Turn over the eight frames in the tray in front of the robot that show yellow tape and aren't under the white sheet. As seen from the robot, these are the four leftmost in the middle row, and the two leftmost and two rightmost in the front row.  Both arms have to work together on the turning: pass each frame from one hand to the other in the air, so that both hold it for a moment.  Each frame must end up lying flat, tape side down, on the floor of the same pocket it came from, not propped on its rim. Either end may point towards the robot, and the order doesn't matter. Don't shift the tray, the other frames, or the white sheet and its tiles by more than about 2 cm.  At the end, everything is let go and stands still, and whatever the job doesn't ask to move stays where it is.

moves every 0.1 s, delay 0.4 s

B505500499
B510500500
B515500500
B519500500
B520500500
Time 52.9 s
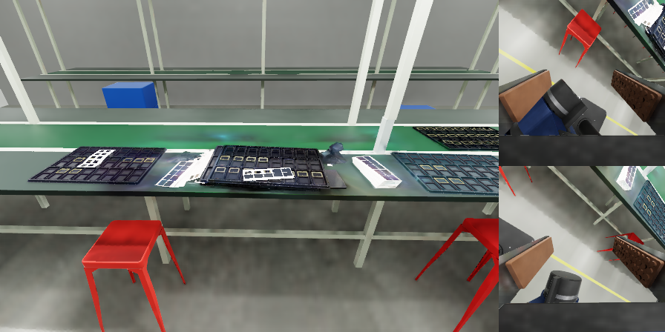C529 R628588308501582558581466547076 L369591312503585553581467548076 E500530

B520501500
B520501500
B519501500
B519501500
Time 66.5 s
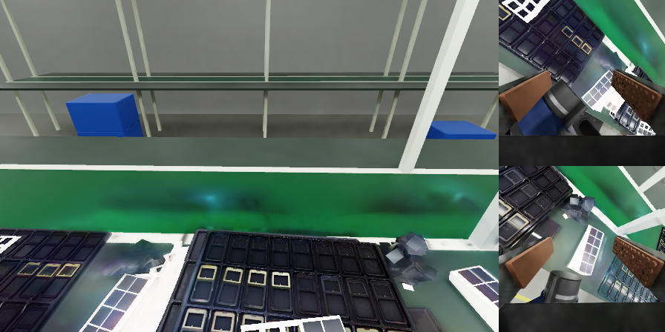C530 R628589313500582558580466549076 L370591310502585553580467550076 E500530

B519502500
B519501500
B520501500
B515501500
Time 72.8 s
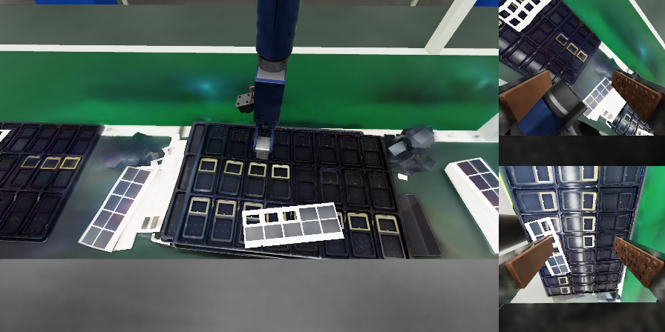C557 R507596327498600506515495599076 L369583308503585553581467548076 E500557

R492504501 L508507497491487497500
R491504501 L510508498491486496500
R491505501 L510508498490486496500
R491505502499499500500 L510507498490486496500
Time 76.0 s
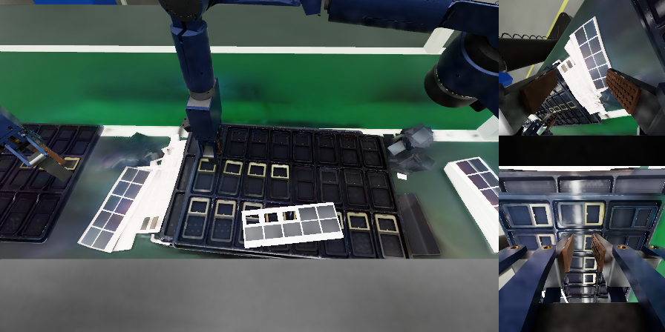C557 R479614332499600501511499599024 L409601314536592483431538561064 E500557

R495509500 L508510500493485495500
R495509501 L507510500492486495500
R497506500 L504507500495492497500
R498505500 L503506499496493498500
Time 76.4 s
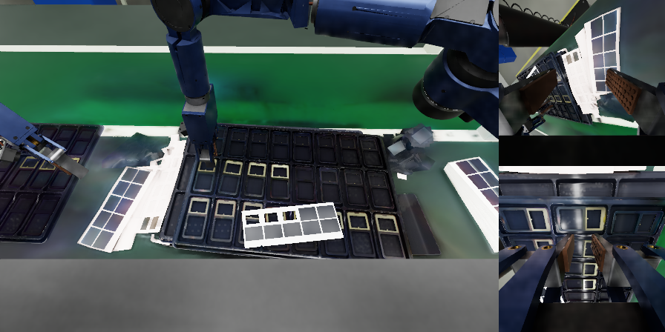C557 R477618332499600500510500599024 L413604315547586482423550539064 E500557

R497506500499499500500 L505507501495490497500
R498505500 L503506500496493498500
R498505500 L503506499497495499500
R498505500 L504506500497495498500
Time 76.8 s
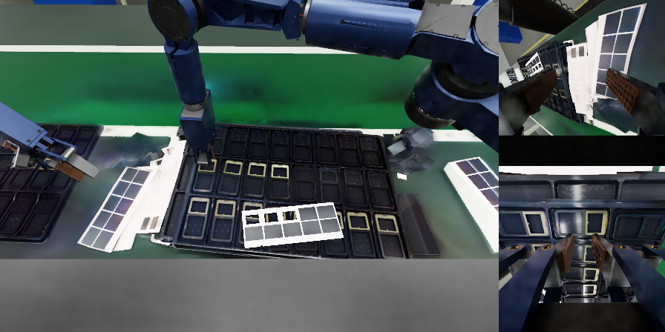C557 R475621332499600500510500599024 L416608315555582484421558520064 E500557

R499505500 L502505500498496498500
R499505500 L502506500
R498505500 L502506500
R498505500 L502505500
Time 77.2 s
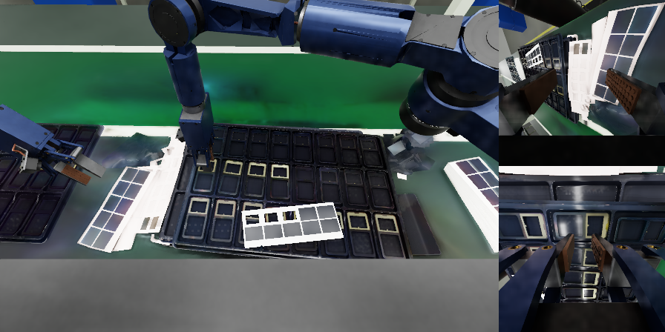C557 R474623332499600499509501600024 L418610315560579486421561508064 E500557

R499505500 L502504500
R499504500 L501504500
R499504500 L501504500
R499504500 L502503500
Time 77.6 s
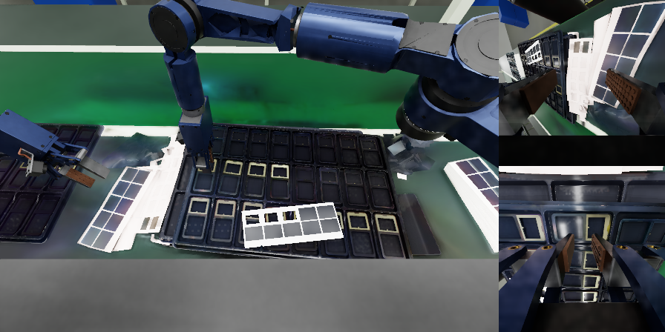C557 R474625332499600499509501600024 L419613316561578487422562505064 E500557

R499503500 L501503500
R500503500 L501503500
R500503500 L501502500
R500502500 L500502500
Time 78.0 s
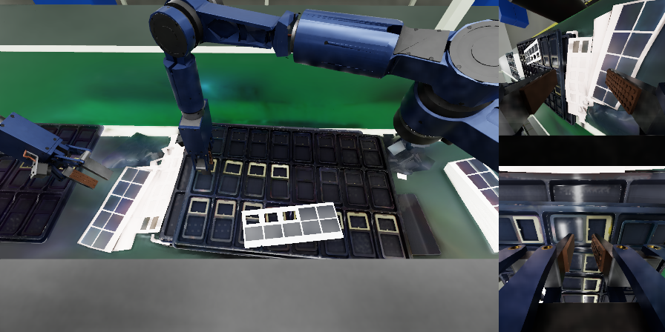C557 R473627332499600499509501600024 L420614316561578487422562505064 E500557

R499502500 L500502500
R499502500 L501502500
R500502500 L501503500
R500502500 L501502500
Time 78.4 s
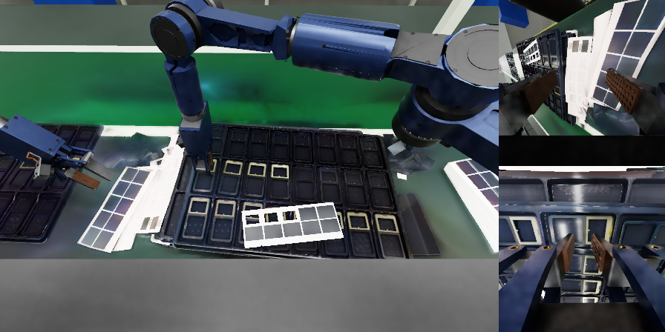C557 R473628333499600499509501600024 L420615316561578486422562505064 E500557

R500503500 L501502500
R500503500 L500502500
R499502500 L500502500
R499502500 L501502500
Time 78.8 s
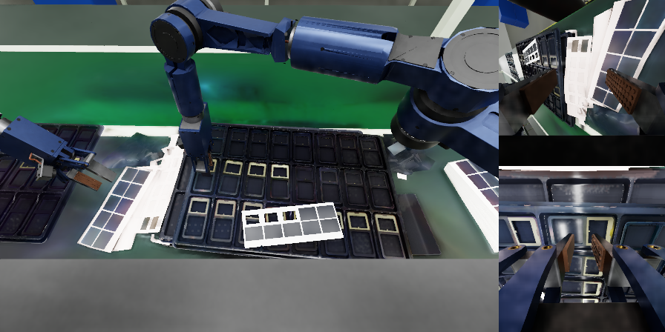C557 R473629333499600499509501600024 L421616316561578486422562505064 E500557

L501502500
hold
hold
hold
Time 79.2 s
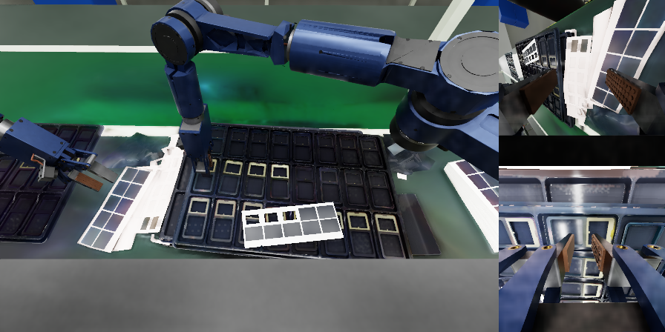C557 R472630333499600499509501600024 L421617316561578486422562505064 E500557

hold
R500501501
R499502501
R498501501
R498501501
R499502501501500499500
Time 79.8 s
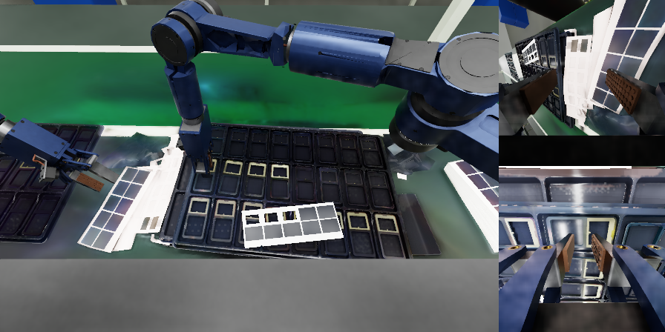C557 R472631333499600499509501600024 L421618316561578486422562505064 E500557

R499502501
R498502500
R498502501
R499501501
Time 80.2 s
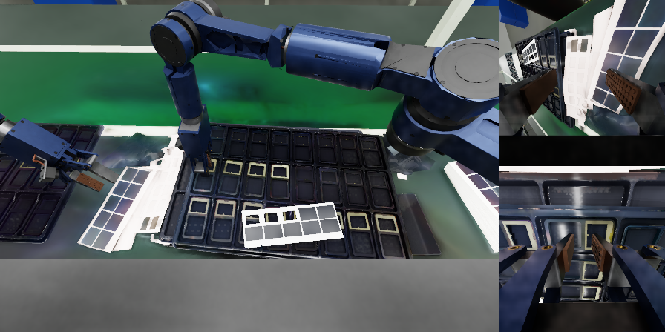C557 R472631333499600500509500600024 L421618316561578486422562505064 E500557

R499502501
R499502501500501500500
hold
R500502500
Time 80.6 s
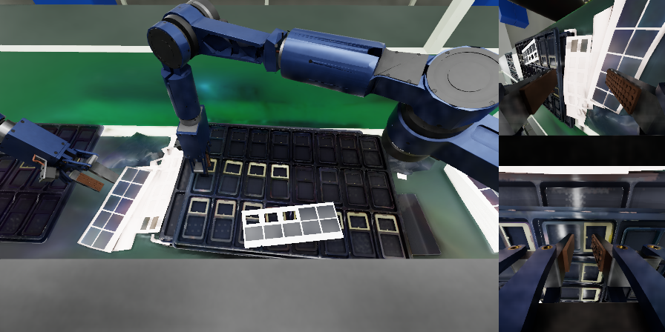C557 R471632334500600500509500600024 L421618316561578486422562505064 E500557

R500503500
R500503500
R500502500
R500502500
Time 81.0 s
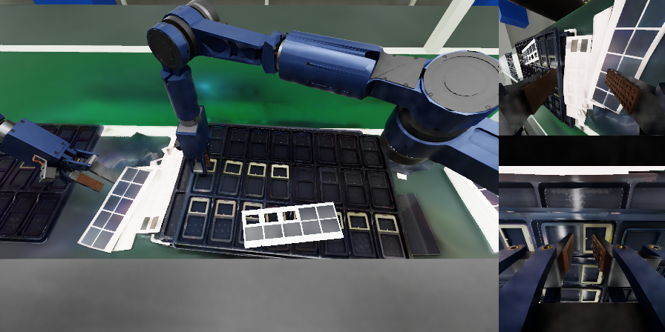C557 R471632334500600500510500600024 L421618316561578486422562505064 E500557

R500503500
R500503500
R500502500
R500503500
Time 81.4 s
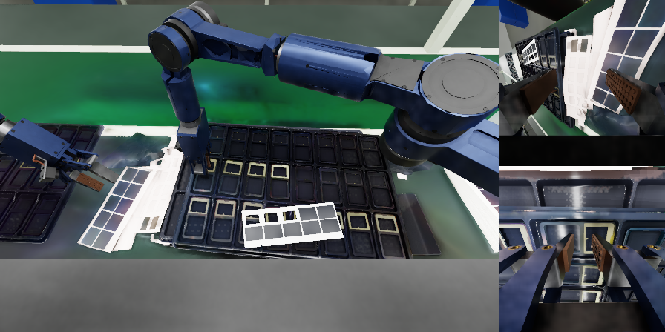C557 R471633334500600500510500600024 L421618316561578486422562505064 E500557

R500504500
R500503500
R500503501
R500500500
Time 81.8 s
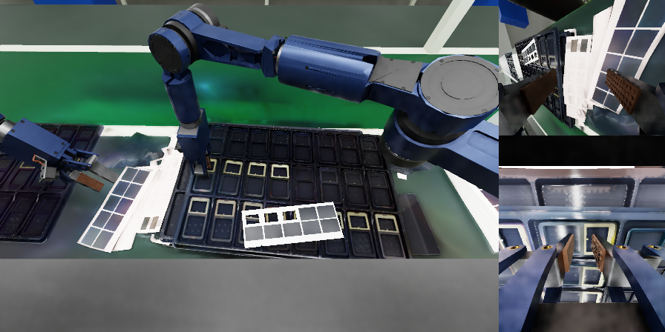C557 R471634334500600500510500600024 L421618316561578486422562505064 E500557

R500500500
R500500501
hold
hold
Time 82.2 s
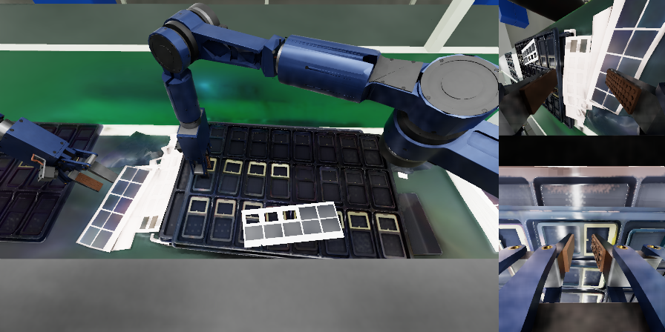C557 R470635335500600500510500599024 L420618317561578486422562505064 E500557

hold
hold
R500501500500500500483
R500500500500500500483
R500500500500500500490
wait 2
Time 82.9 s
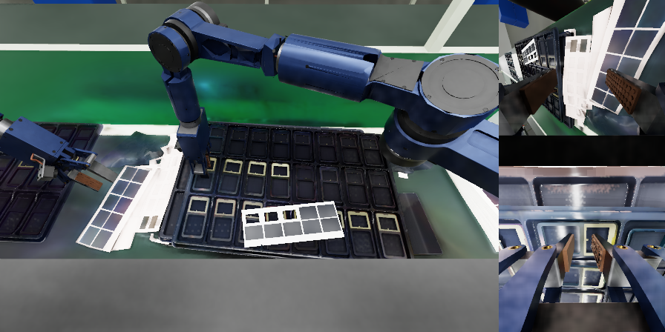C557 R470635336500600500510500599021 L420618317561578486422562505064 E500557

hold
R500495500 L504497500499500497500
R500490500 L508494501499501493500
R500485498501501505500 L513492502498501490500
R501480496502502510500 L517489503497501488500
R504476495503502514500 L519487503497502485500
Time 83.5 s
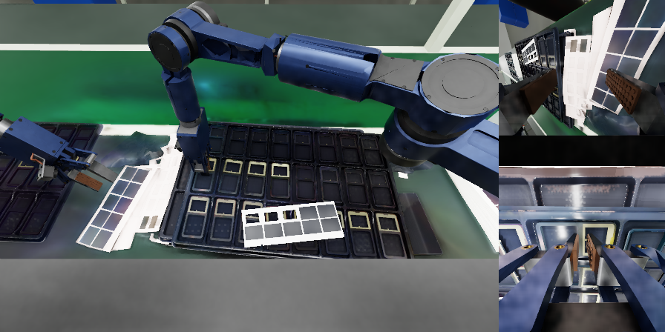C557 R470634336500600500510500599010 L420617317562577486422563505064 E500557

R505473498504503516500 L521486503497502484500
R506474493504502516500 L521486504497502484500
R505473495504504516500 L521485504497502484500
R506474491504503516500 L521485503496502484500
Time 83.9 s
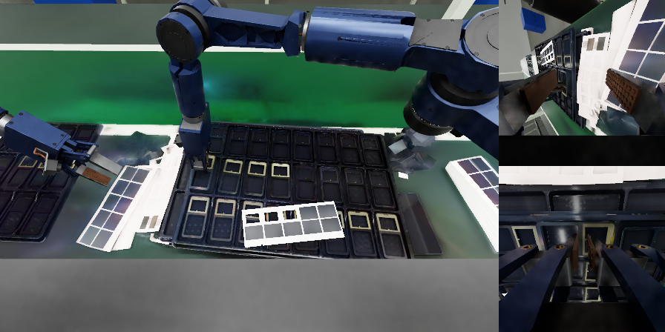C557 R469627334490599503512499599010 L426612319573565482434575505064 E500557

R507476489504503516500 L522485503497502483500
R505476489503503516500 L522486504497502483500
R506476489503503516500 L521486503496502484500
R505475489504503516500 L522485503497502484500
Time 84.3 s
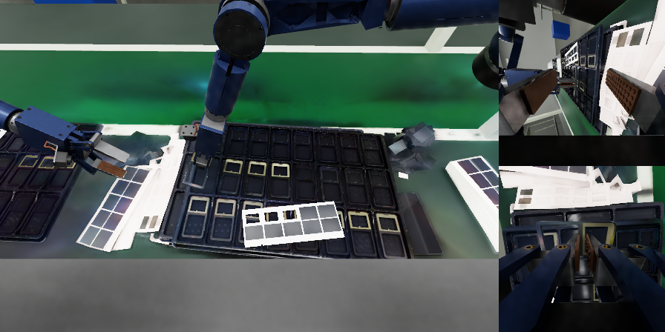C557 R470616329466593509518497598007 L436605320587544477455589503064 E500557

R503475490504503516500 L522485503497502483500
R503475488504503516500 L521485504497502483500
R503476489504503516500 L522485503497503484500
R502475491505502516500 L522485503497503484500
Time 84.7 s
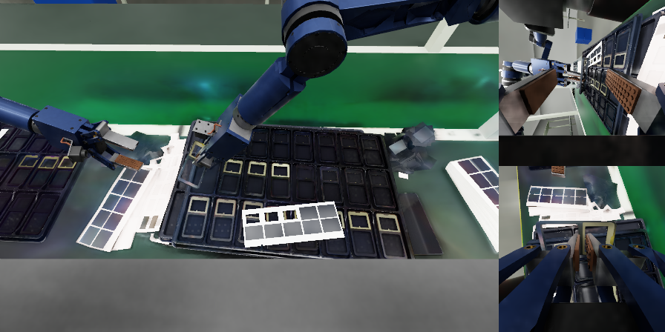C557 R471605324444581517524496597007 L445597322594519472479598499064 E500557

R500475491504503516500 L522485503497502483500
R498476493504503516500 L521486503497502485500
R497477494505501516500 L519487503497502486500
R496480498504502514500 L515489502498502489500
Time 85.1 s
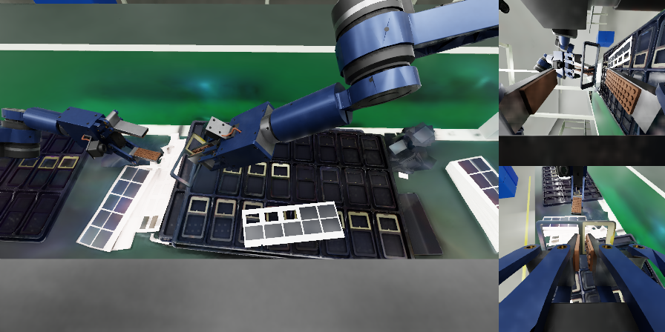C557 R472594319427563525530497595007 L454590323595494468505600494064 E500557

R496485499503502511500 L513492501498501492500
R497493500502501506500 L508496501499500496500
L502500500
hold
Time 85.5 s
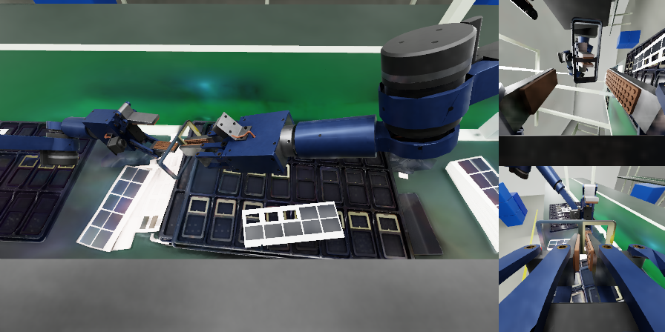C557 R471583317415542532535500594007 L463584324590471466527596489064 E500557

hold
hold
L506498498
L511496497
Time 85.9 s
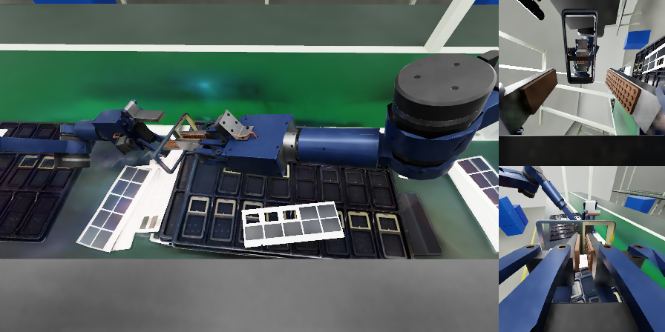C557 R470580318412534534536500593007 L465582324588466466532594488064 E500557

L512495496501501499500
L512496496
L512496496
L508497497
L505498498
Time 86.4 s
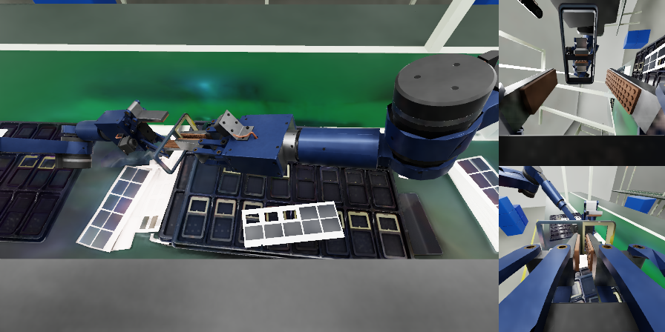C557 R470580317412534534536500593007 L468582324588466467532594488064 E500557

L504499498
L502499499500500500478
L500500500500500500478
L500501500500500500484
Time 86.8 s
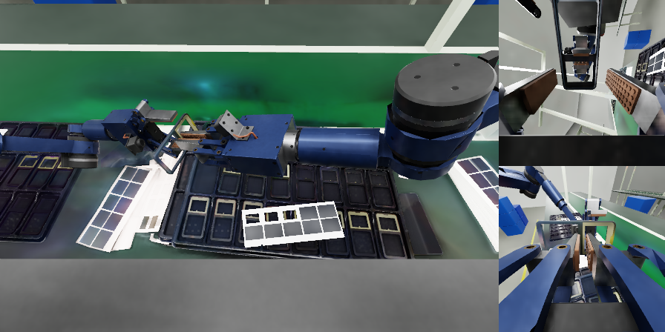C557 R470580317412534534536500593007 L472580322588466466532594488064 E500557

L500501500500500500495
L500500500500500500495
L500500500500500500495
L500501500500500500505
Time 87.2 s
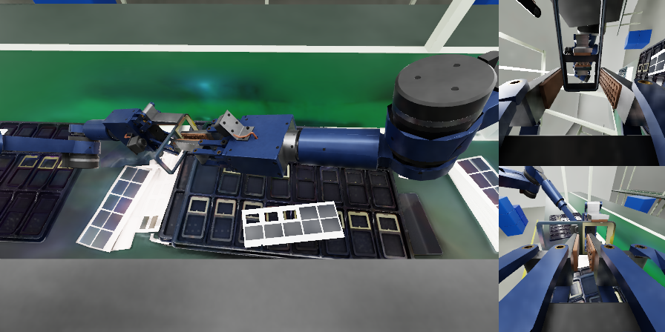C557 R470580318413534534537500593010 L473579322588466466532594488048 E500557

hold
hold
hold
R500500500500500500511
R500501500500500500511
R500501500500500500508
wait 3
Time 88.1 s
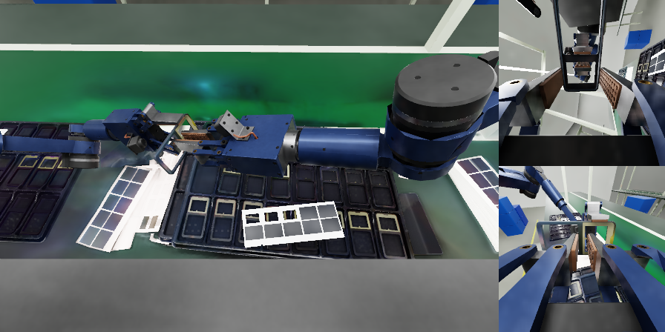C557 R470580318412534534537500593015 L473579322588466466532594488048 E500557

hold
R505499498499499497500 L496502502502499505500
R509497497499498493500 L492504503504498511500
R512498499499499491500 L493508504504497513500
R513501499497499490500 L497512504504497514500
R510501499497499493500 L498509503504498511500
R510504500497499492506 L499508503504498510500
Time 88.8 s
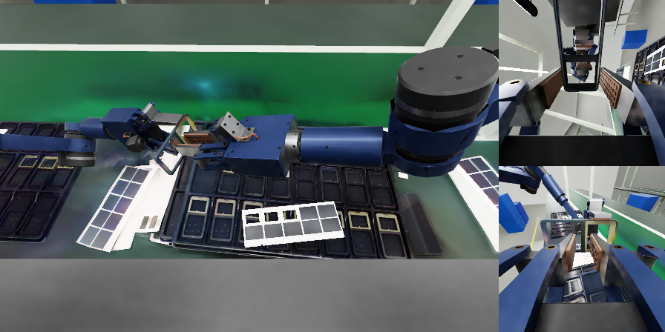C557 R471581316413538532535499594020 L472580322590471466527596490048 E500557

R511508498497498488506 L500511505504497513500
R508505499497499491500 L499509504504498511500
R508506497497499491500 L499509504504498510500
R510509498498498488500 L500511505504498513500
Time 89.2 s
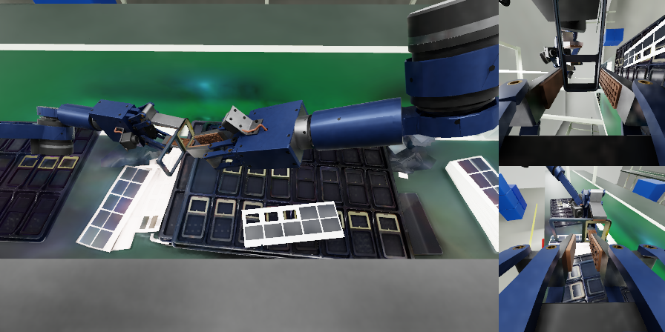C557 R476581315419551529532497595020 L471584324595491469509600497048 E500557

R507507498498498490500 L500508504503498511500
R507507497497498490500 L500508504504498510500
R508510497497498488500 L500511504504498513500
R506508497498498491500 L500508504504498510500
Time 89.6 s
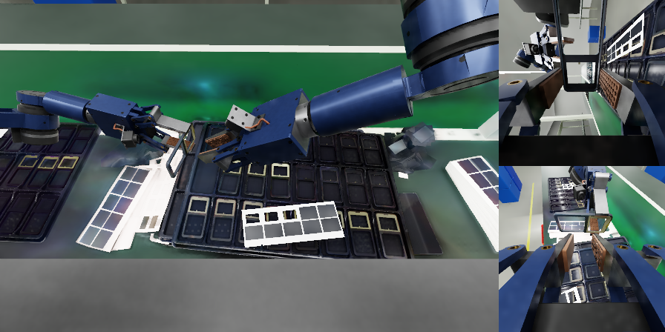C557 R481584314427564524529496596025 L471589326595510472490599503048 E500557

R506508496498498491500 L500508504504498510500
R509510497497498488500 L500512505504498513500
R506508497498498490500 L501509504504498511500
R506508497498498490500 L501508505504498511500
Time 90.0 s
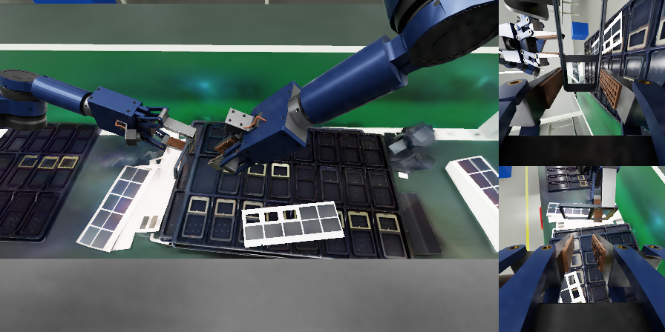C557 R484588313439577519525495597025 L471594327593529476472596508048 E500557

R508510496497497488500 L500510505504498513500
R505508497498498490500 L501508504504498510500
R505509497498498490500 L501508504504499510500
R507511496497497488500 L500511505504498513500
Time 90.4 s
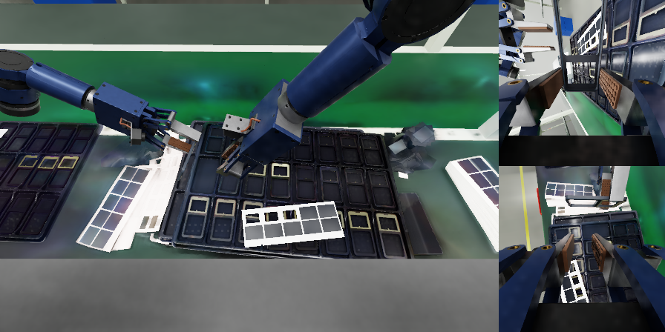C557 R488592312451586515521495598025 L471598329587546482455589511048 E500557

R506510497498498490500 L501508505505498511500
R505510496498498491500 L501509504505499511500
R507511496497498488500 L501511504504498513500
R506509497498498490500 L501509504504499511500
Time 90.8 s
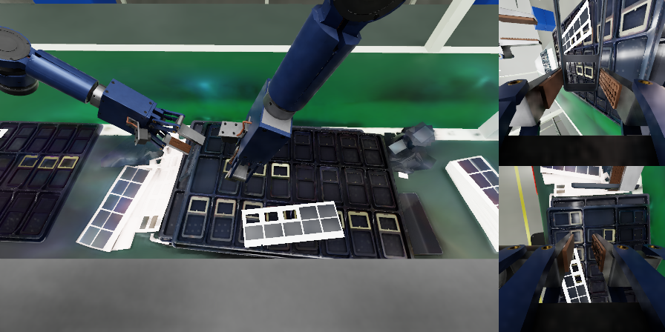C557 R491596311467594510517496599025 L471603332577562487439578514048 E500557

R504509497498498492500 L501508504504499510500
R507512495497498490500 L501511505504497513500
R505510497498498492500 L502508504504498511500
R504511497499498494500 L501508504505499510500
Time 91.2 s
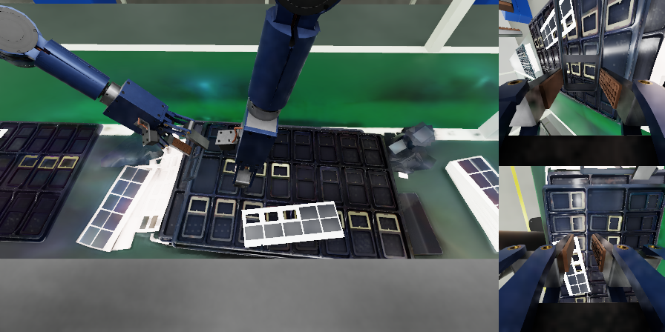C557 R494600309482598505513497599025 L471607333565576494426565516048 E500557

R506512497499499494500 L500511505504498512500
R505510497499499496500 L502509503503499511500
R504510497 L502508503504499511500
R506512497 L501510504505498512500
